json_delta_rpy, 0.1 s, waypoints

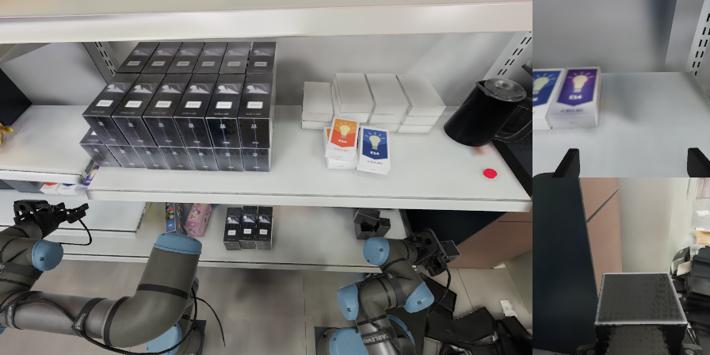R 268 -609 360, 16 -88 -44, -98 -18 -1, 45. L 376 676 424, 85 0 -53, 0 -100 1, 88. Camera -57 -76 1187, 60 6 -80, 5 -100 -3

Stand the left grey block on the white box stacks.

{"right": {"position": {"x": -17.7, "y": -25.5, "z": 77.4}, "rotation": {"roll": 0.0, "pitch": 0.0, "yaw": 8.3}, "grip": 0.06}}
